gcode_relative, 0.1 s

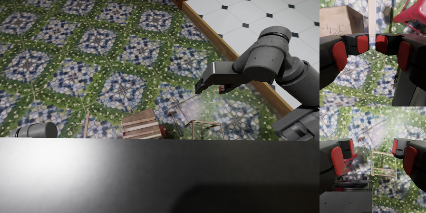R 561 -263 304, 28 0 -96, 0 -100 0, 106. L 280 446 50, 6 0 -100, 2 -100 0, 3. Base. Camera 137 -2 984, 43 0 -90, 1 -100 1

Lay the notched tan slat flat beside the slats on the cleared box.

T1 G91 G1 X-0.3 Y-0.3 Z-0.5 A0.0 B0.0 C0.0 S105.8
T2 G91 G1 X20.3 Y-8.4 Z3.8 A0.4 B-0.1 C-5.1 S0.0
